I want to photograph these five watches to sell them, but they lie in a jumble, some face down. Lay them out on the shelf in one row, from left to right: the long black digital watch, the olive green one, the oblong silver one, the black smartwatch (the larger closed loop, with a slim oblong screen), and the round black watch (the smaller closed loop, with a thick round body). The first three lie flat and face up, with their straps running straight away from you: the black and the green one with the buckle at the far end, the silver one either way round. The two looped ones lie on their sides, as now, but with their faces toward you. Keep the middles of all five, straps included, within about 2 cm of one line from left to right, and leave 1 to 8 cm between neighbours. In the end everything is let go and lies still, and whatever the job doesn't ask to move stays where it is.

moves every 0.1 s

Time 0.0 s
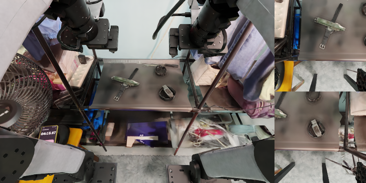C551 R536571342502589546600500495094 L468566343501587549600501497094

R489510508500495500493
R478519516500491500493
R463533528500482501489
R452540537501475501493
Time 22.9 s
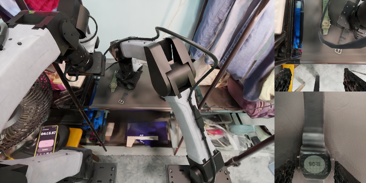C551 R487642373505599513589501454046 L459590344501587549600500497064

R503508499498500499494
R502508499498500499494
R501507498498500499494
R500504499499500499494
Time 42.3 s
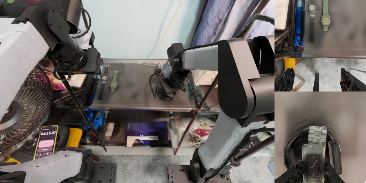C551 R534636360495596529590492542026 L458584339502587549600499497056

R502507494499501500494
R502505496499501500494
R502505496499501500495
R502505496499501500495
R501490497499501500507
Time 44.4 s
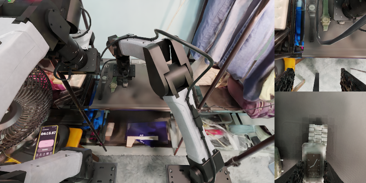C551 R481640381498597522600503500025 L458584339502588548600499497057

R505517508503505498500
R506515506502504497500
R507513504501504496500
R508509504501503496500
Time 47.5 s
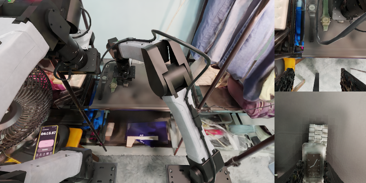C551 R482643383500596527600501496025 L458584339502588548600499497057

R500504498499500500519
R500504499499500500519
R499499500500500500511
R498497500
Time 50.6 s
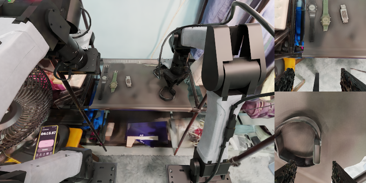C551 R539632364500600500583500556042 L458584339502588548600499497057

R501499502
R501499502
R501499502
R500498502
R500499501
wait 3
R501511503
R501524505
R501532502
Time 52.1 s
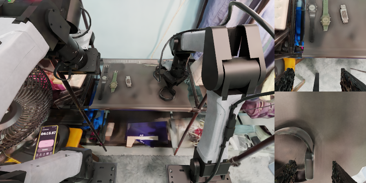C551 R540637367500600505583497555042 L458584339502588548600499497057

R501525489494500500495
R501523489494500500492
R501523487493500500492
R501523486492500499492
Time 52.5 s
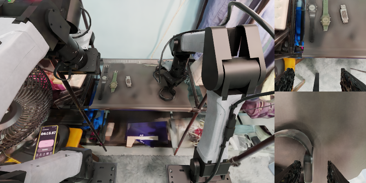C551 R540637367500600506583497555031 L458584339502588548600499497057

R501522487492501499492
R501519489493501500492
R500513491495500500492
R500505496498500500492
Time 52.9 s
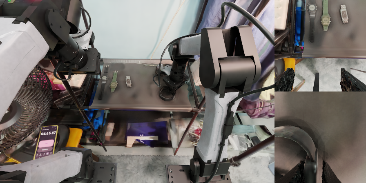C551 R540642364500600500583500555020 L458584339502588548600499497057

R500500499500500500492
R500500500500500500492
R500500500500500500494
R500500500500500500495
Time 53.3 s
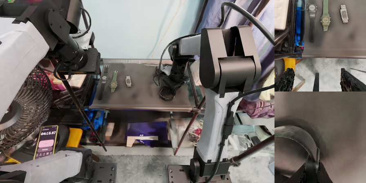C551 R540643364500600500583500555010 L458584339502588548600499497057

R500500500500500500495
R500500500500500500495
R500500500500500500495
R500485500500500500506
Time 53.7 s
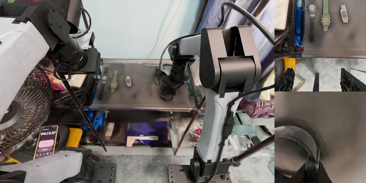C551 R540643364500600500583500555010 L458584339502588548600499497057

R500470500
R494455502500515500500
R488442506501529500500
R479444507501543500500
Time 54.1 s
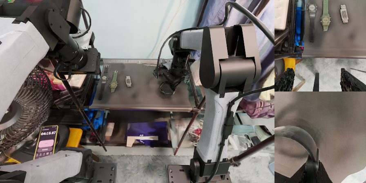C551 R539634367500600500591500541010 L458584339502588548600499497057

R472452504500552501500
R466466501499556501500
R465477501497559501500
R466488502497560501500
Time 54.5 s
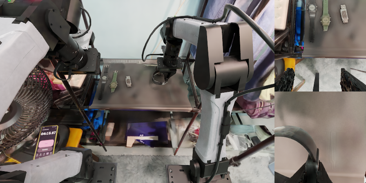C551 R529625371499600503600501492010 L458584339502588548600499497057

R468494504496561501500
R468495503497562501500
R468493506498562501500
R467494506498562501500
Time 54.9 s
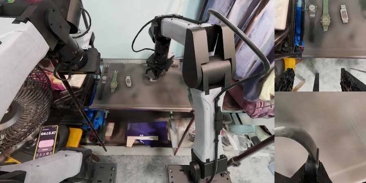C551 R519625374499600501579501439010 L458584339502588548600499497057

R466496507498562500500
R466504506498562500500
R467510504497562500500
R473521502497557500500
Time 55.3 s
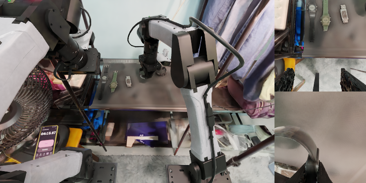C551 R509629377499600500533501406010 L458584339502588548600499497057

R479528502498553500500
R487529502500537499500
R491529503501523499500
R494526501501512499500
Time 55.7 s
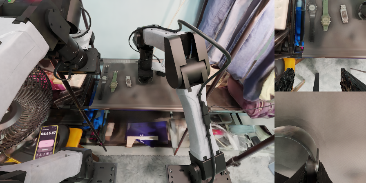C551 R506637377499600498499498400010 L458584339502588548600499497057

R495522502501506499500
R495513501501503499500
R495506501
R496503499
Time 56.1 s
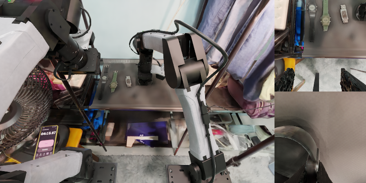C551 R505642378498600500494500400010 L458584339502587548600499497057

R497502497
R497502496
R497502496
R499501497
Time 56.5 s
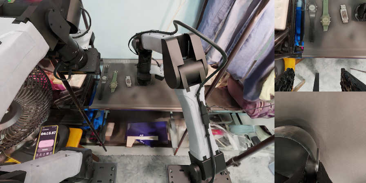C551 R504642378498600500494500400010 L458584339502587548600499497057

R501501498
R503501499
R503501500
R503501500
R503501500
R503500500
R503500500
R503500500
R502500500
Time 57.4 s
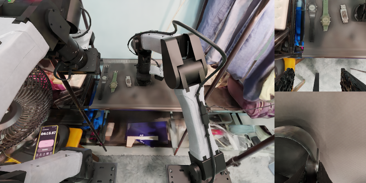C551 R504642377499600500494500400010 L458584339502587548600499497057

hold
hold
hold
R501500499500500500537
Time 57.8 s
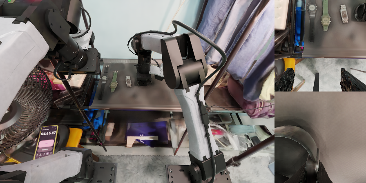C551 R504642377499600500494500400017 L458584339502587548600499497057

R500500499500500500537
R500499499500500500522
hold
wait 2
R500483499 L507511511499499500500
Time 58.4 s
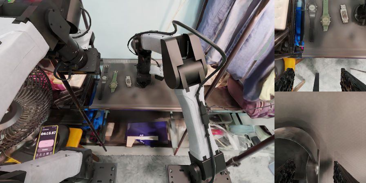C551 R504643377500600500494500400046 L458584339502587548600499497057

R501466499 L514522523497498500500
R513448499504487494512 L523538539494496500500
R524434502509474489512 L526549548492493500500
R537436499513462483519 L527554552492490501495
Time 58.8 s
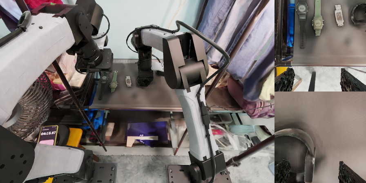C551 R508635376507600500506499400060 L467595351503591541600498498056

R544435501516455481513 L526552552493489501495
R549443501517453480519 L525546552494488501494
R551453509518454480513 L525539555496488500500
R550460515518458482507 L525536555497489500495
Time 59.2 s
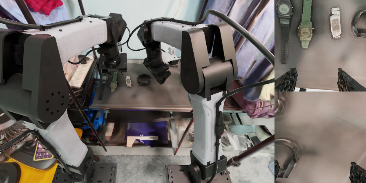C551 R523623370521597513548501412081 L476613367499595530600499506049

R546460519519462485500 L525538551496490500500
R529464522517473490500 L522541542496491501500
R514469523515483494500 L518543534495492501500
R502475523513490498500 L511539520497494502500
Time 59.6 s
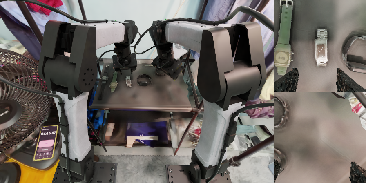C551 R533619371525594524568501426081 L484626381499597526599498513047

R499479518511494499500 L505535511498495502500
R499480515510496500500 L500522503499497502500
R499480514510497500500 L498514500499498503500
R499481512510498501500 L496513496498498503500
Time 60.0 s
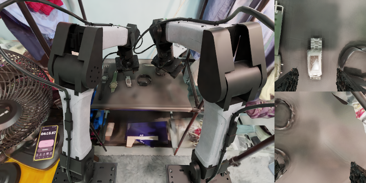C551 R532617373525592529571503429081 L486630385500596528599496515047

R500484509508499501500 L495513494497498504500
R500491505505500501500 L495513493496499504500
L495514492496499504500
R501504499 L495513492496499504500
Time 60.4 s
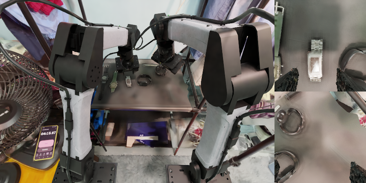C551 R532613375524591535571508430081 L485631385498596527599497516047

R501504499 L496510492496499503500
R501503499 L497506494497500502500
L498502496
L498501496
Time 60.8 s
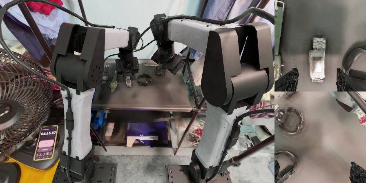C551 R532613375524591535571508430081 L485633384496596526599499516047

L499501496
L499501497
L499500498
L499500498
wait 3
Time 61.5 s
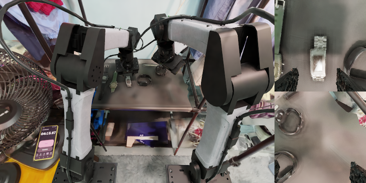C551 R532613375524591535571508430081 L485633384496597525599500516047

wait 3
L501513502
L502526503
L502533502
L502532504
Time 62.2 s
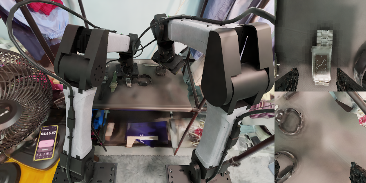C551 R532613375524591535571508430081 L484640381494598521599502516047

L504519507504500498500
L504508509506500498500
L505501511506500498495
L504501509505500498495
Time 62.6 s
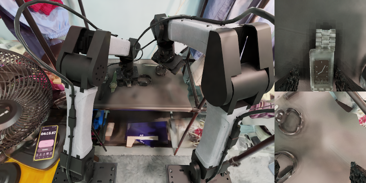C551 R532613375524591535571508430081 L484645381495598521599502516044

L503501507505500498494
L503501506504500498494
L502501505504500499494
L501501505503500499494
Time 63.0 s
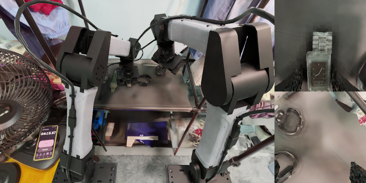C551 R532613375524591535571508430081 L485645382495597522599501516036

L501501504503500499494
L500501503502500499494
L500501502502500500494
L500501502502500500494
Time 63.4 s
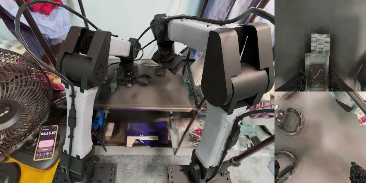C551 R532613375524591535571508430081 L485645382496597523599501516028

L501501501501500499494
L500501501501500499494
L500501500501500499494
L501501500501500499495
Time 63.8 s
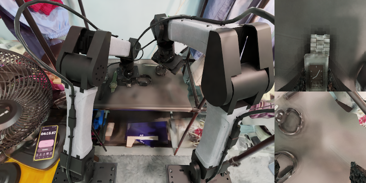C551 R532613375524591535571508430081 L485645383496597524599501516025

L501501500500500499495
L500495500500500500507
L501488500
L500488502500505500500
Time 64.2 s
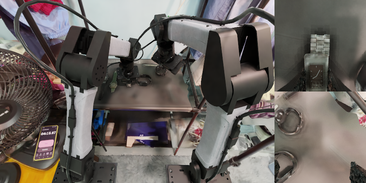C551 R532614375524591535571508430081 L485645383496597524599500516025

L498487504500511499500
L497488506501515499500
L498489507501518499500
L498493506501514498500
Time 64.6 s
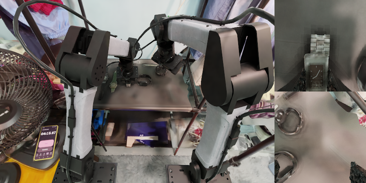C551 R532614375524591535571508430081 L485645383498597524600501503025

L498497504501509498500
L498498503501505498500
L498499503501503499500
L498499503
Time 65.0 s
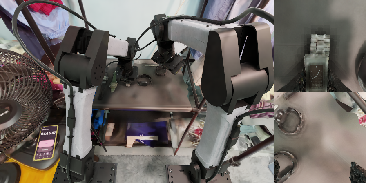C551 R532614375524591535571508430081 L485645383499597524600501498025

L498499502
L498499502
L498499502
L498499502
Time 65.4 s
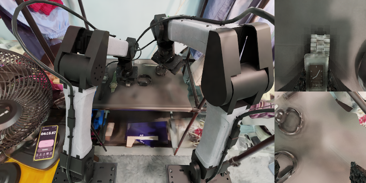C551 R532614375524591535571508430081 L485645383500597524600501497025

L498499502
L498499502
L498499502
L498499502
L498499502
L498499502
L498499502
L498499502
L498499502
L498499502
L498499502501500499520
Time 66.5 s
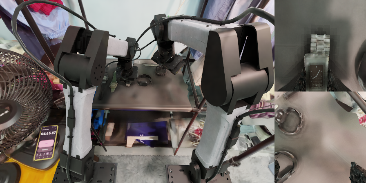C551 R532614375524591535571508430081 L485645384500597525600501497028

L498499502501500499520
L498499501500500499513
hold
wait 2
R499505514500504500500 L498481498
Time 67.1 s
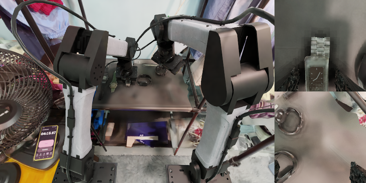C551 R532614375524591534571508430081 L484645384501597526600500496044

R498510527500509500500 L497463497
R497513539501514500500 L491441486502499500500
R498510541503517500500 L488418478506500499500
R501505536503518499500 L484408467510500498506
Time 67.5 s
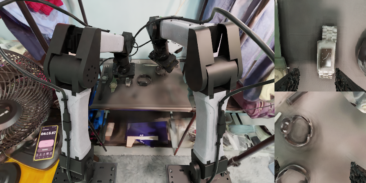C551 R530621387526592530562508422081 L481633380501596527600500498046

R504503532503518498500 L478414456511501499506
R506504528502517497500 L474431447508501500507
R507506524501516496500 L472442445507501501500
R507509521501515496500 L472443445508501501505
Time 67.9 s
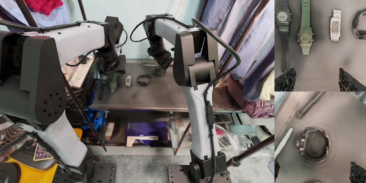C551 R528625398529591528549511414081 L472612365502593536600499498054

R507511518500513496500 L471439445509501501500
R507515512500510496500 L471437444509501501505
R508518507500507496500 L471439443508501501500
R508512501499504496500 L475451447505502501500
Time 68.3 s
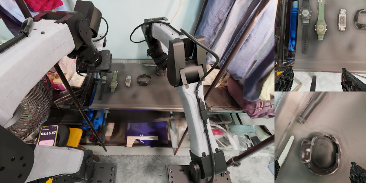C551 R528631402531592525542510410081 L462593349501588547600499500059

R507504501500502496500 L479459452502503501500
R506500501501501496500 L490473468501503500500
R506498502501501496500 L499479482501504499500
R506498502501501496500 L504483491502504499500
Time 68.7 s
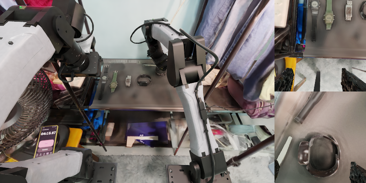C551 R529632402532592524541510409081 L457589340499589545600501499059

R506498502501501496500 L504483496503503499500
R505499501501501496500 L504482498504502498500
R503499501 L504481499505501498500
R502499501 L504484499505501498500
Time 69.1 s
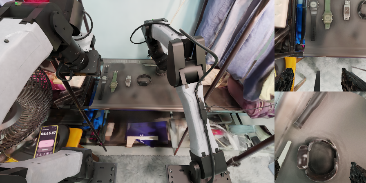C551 R530631403535590524540509409081 L458586340500588547600501498059

L503490498503501499500
L502495498
R498498501 L502498500
R498498501
